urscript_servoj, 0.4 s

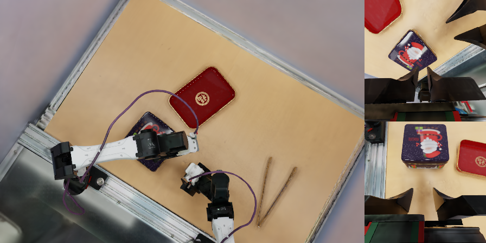R joints 33 78 27 11 -42 -30, 201 -52 76, 10 87 -48, 99 -11 0, 59. L joints -48 96 86 -67 -1 0, 221 72 165, 15 -16 -97, -73 -68 0, 26. Camera 183 -42 1485, 12 8 -99, 52 -85 0
servoj([0.5843, 1.3675, 0.4642, 0.2001, -0.7372, -0.5270]) # right
rq_move(70) # right
servoj([-0.8291, 1.6729, 1.4999, -1.1732, -0.0159, -0.0071]) # left
rq_move(174) # left

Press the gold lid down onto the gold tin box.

rq_move(68) # right
servoj([-0.8269, 1.6501, 1.5117, -1.1942, -0.0079, -0.0073]) # left
